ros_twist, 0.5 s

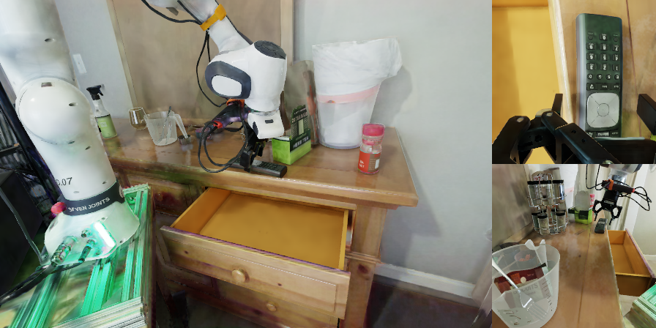R 426 42 29, -3 38 -92, 75 62 24, 74. Camera 214 -590 360, 25 86 -45, 94 -33 -10

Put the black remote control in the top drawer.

twist: {linear: {x: 0.000, y: 0.000, z: 0.001}, angular: {x: 0.00, y: 0.00, z: 0.00}}
gripper: {position: 0.074}
